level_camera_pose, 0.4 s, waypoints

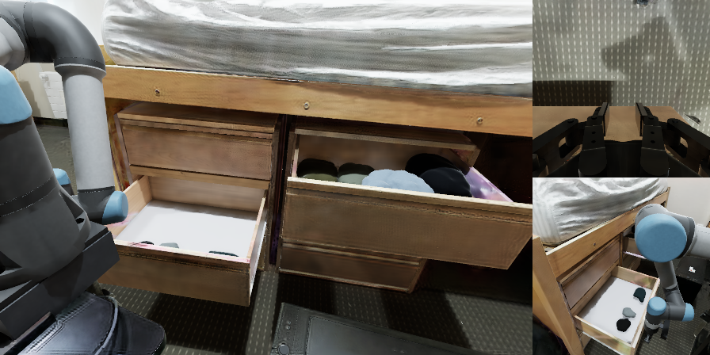R -526 634 561, 0 100 -2, -99 0 14, 31. Camera -128, 2 49 87, 100 -4 0
R368659390500600498401500514031

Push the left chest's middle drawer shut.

R369659393500600498401500514031
